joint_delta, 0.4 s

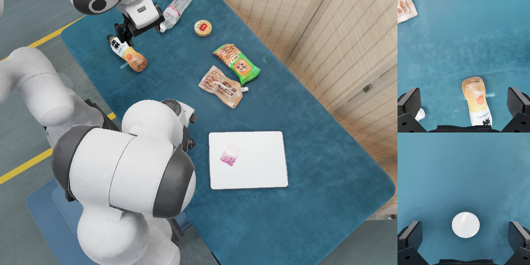R joints 27 11 11 -162 -15 172 -18, 260 -11 21, -1 0 -100, 44 -90 0, 85. L joints -1 -41 -1 -153 0 112 45, 331 245 323, 1 1 -100, -100 2 -1, 85. Camera 172 -295 1089, 16 24 -96, 83 -56 0

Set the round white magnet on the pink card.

R500501499502499500500496
